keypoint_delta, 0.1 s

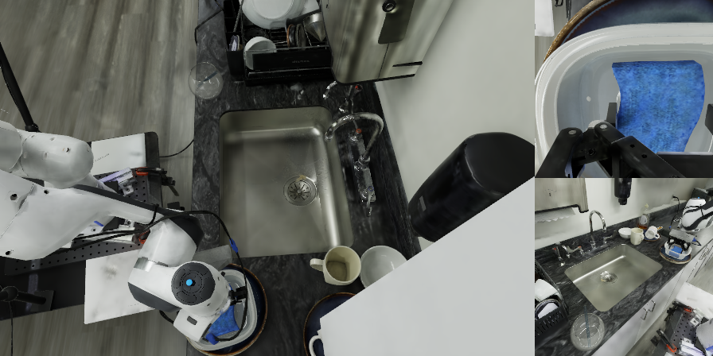R -125 927 107, 2 100 2, 97 -2 24, 80. Camera 974, -1 89 45, 100 1 0

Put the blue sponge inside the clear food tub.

R498499499495499499504500500
